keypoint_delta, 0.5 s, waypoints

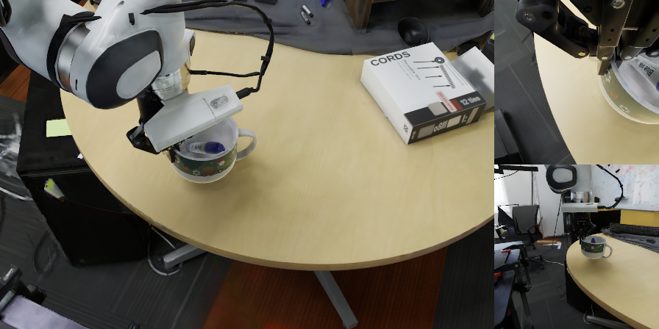R -122 714 555, 0 100 1, 84 0 54, 6. Camera 814, 0 80 60, 100 0 0

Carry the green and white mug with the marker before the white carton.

R551504512501500513497500480
